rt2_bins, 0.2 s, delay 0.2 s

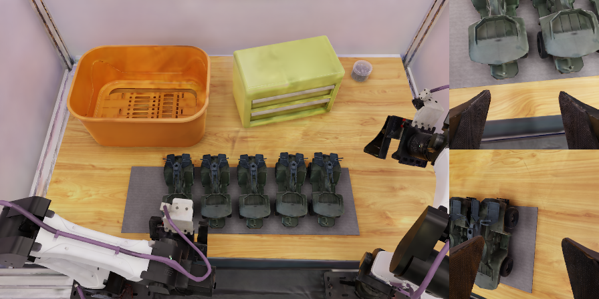R 296 -359 160, 66 34 -67, 5 -91 -41, 83. L 107 130 102, 86 -9 -51, -10 -99 0, 74. Camera -183 21 969, 51 2 -86, 1 -100 -1

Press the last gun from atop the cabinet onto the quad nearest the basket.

1 128 128 128 128 128 128 0 128 128 128 128 128 128 30
